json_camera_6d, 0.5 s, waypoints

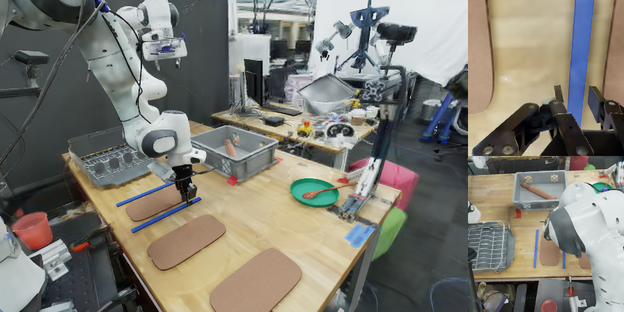R -179 170 876, 4 91 41, -65 -29 70, 34. Camera 546, -5 -90 -43
{"arm": {"position": [-0.179, 0.170, 0.876], "rotation": [-0.755, 0.296, -0.585, -0.654, -0.290, 0.698], "gripper": 0.034}}

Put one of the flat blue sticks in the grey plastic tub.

{"arm": {"position": [-0.172, 0.178, 0.889], "rotation": [-0.767, 0.304, -0.565, -0.640, -0.302, 0.706], "gripper": 0.000}}
